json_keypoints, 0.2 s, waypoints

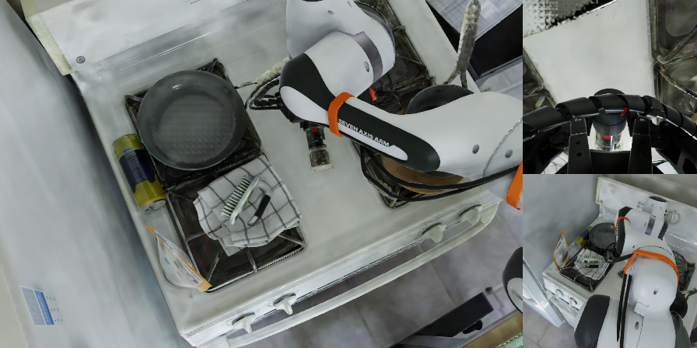R 653 115 77, -22 5 -97, -29 -96 2, 41. Camera 352 383 1108, 23 -12 -96, -47 -88 0
{"arm": {"points": [679.1, 109.3, 194.2, 661.7, 144.2, 76.7, 644.1, 86.2, 77.8]}}

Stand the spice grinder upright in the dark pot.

{"arm": {"points": [634.4, 111.8, 275.9, 632.3, 108.5, 155.5, 624.0, 90.0, 157.9]}}
